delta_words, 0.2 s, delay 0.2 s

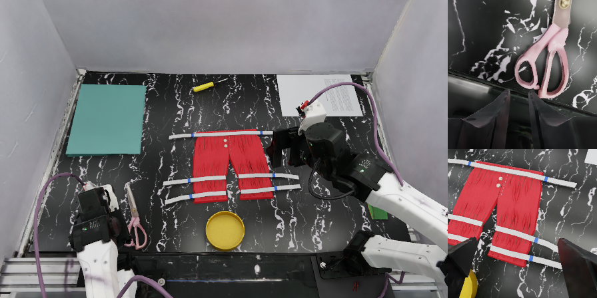R 177 719 459, -36 48 80, 93 13 34, 91. L -267 890 264, -12 92 38, 93 -3 36, 21. Camera 945, 2 85 53, 100 -2 0

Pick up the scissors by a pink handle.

L left 4 down 12 away 2 tipaway 1 tipleft 1 open 1
